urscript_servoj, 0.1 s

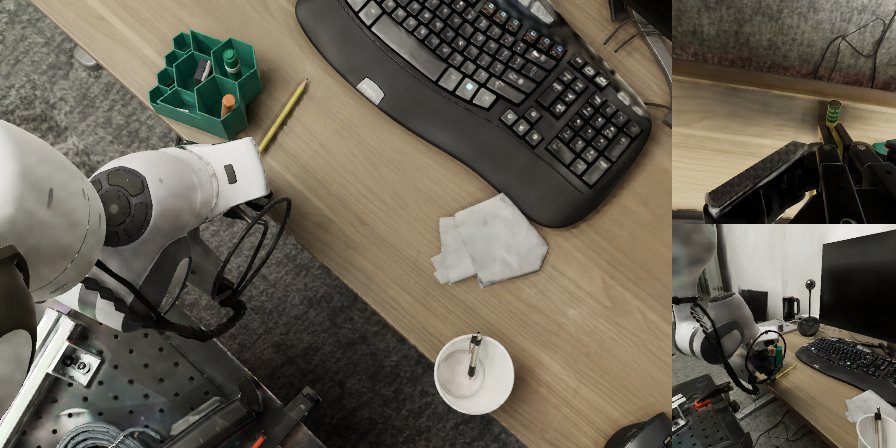R joints 23 40 -6 -141 0 204 5, 509 148 22, 39 8 -92, -25 97 -2, 6. Camera 408 -121 1052, 13 13 -98, 71 -70 0
servoj([0.4008, 0.7002, -0.0999, -2.4651, -0.0012, 3.5668, 0.0852])
rq_move(237)

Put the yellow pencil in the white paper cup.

servoj([0.3309, 0.4821, -0.1632, -2.5272, -0.1573, 3.3211, -0.0712])
rq_move(255)
